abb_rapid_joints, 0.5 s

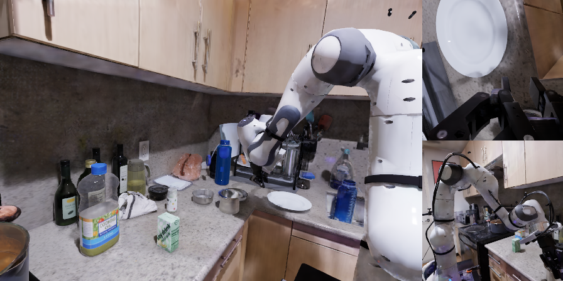R joints -5 8 -33 -130 -45 142 7, 411 -417 140, -12 -54 -83, 15 82 -55, 30. Camera 96 488 470, 57 -81 -16, -81 -58 7
MoveAbsJ [-5.4,7.5,-32.6,-129.5,-44.9,142.3,7.2], vmax, fine, tool0;
g_MoveTo 29.9;

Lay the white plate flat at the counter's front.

MoveAbsJ [-4.8,7.5,-37.0,-139.6,-85.0,148.5,39.4], vmax, fine, tool0;
g_MoveTo 29.8;
